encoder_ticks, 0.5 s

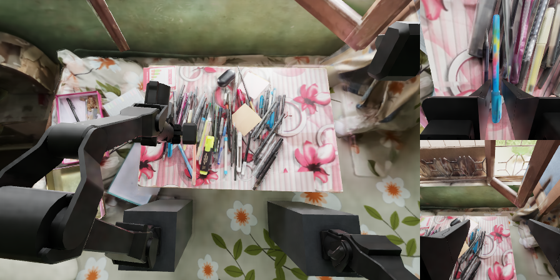R joints 0 70 74 -44 0 1, 353 -229 372, 76 1 -65, -1 -100 -2, 86. L joints -4 110 44 -18 -1 -3, 289 209 15, 10 0 -99, -2 -100 -1, 15. Camera 147 60 634, 21 3 -98, 1 -100 -3
2050,2846,2888,1544,2044,2059,86,1997,3301,2552,1840,2041,2011,15

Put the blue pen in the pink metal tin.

2050,2846,2888,1544,2044,2059,86,1997,3300,2551,1842,2040,2011,0
